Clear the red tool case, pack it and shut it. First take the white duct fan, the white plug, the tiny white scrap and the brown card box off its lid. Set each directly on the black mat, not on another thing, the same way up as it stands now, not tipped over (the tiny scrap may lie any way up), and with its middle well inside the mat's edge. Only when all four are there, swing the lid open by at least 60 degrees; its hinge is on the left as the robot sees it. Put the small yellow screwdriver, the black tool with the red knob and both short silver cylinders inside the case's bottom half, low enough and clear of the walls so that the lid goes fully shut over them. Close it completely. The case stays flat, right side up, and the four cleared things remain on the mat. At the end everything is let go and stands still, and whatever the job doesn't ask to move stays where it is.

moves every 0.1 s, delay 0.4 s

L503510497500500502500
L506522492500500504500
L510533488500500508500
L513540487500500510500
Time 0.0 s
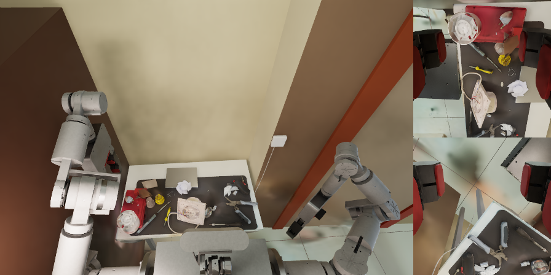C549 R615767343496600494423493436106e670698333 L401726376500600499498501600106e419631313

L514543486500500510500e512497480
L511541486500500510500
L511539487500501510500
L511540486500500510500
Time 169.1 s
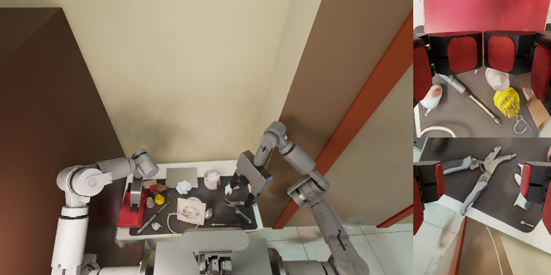C549 R553780389488599499448495585106e618700360 L409794384475597501498499600001e405651334

L506495498500500502540
L512490496500500505540
L520484494500500509540
L525479492500500512540
L528478491500501512540
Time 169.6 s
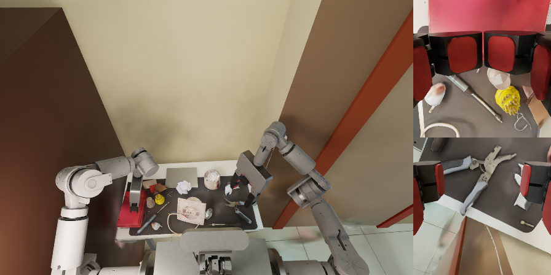C549 R553780389488599499448495585106e618700360 L409792383474597500498500600002e407650333

L527478490500500513533
L521483492500500510535e529524505
L515488493500501507512
L506493498500500504500
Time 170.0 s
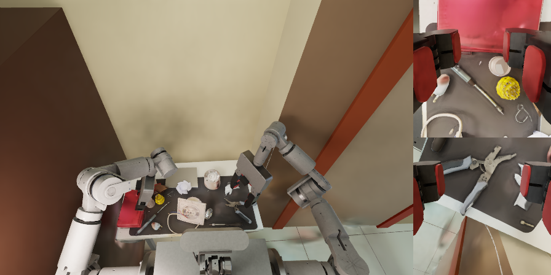C549 R553780389488599499448495585106e618700360 L418784382462592500498499600076e422652333

L501498500
hold
hold
hold
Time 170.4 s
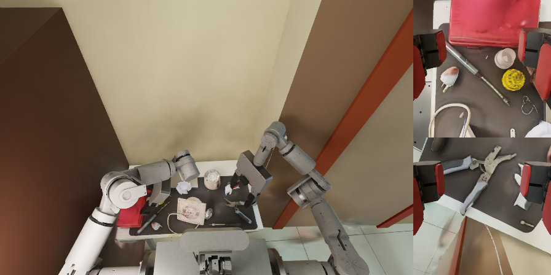C549 R553780389488599499448495585106e618700360 L426778379451587500499499600106e433659335

hold
hold
hold
hold
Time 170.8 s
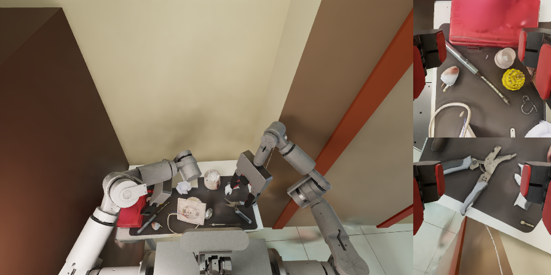C549 R553780389488599499448495585106e618700360 L427778379450587500499499600106e434661336

hold
hold
hold
hold
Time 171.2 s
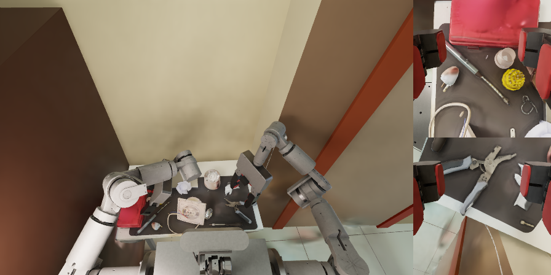C549 R553780389488599499448495585106e618700360 L427778379450587500499499600106e434661336

hold
hold
hold
hold
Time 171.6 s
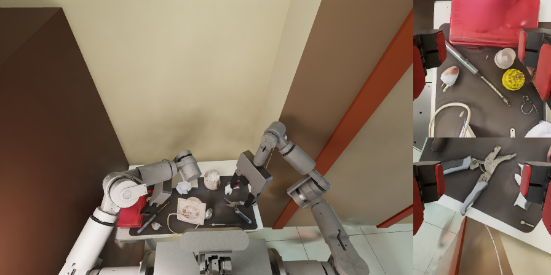C549 R553780389488599499448495585106e618700360 L427778379450587500499499600106e434661336

done
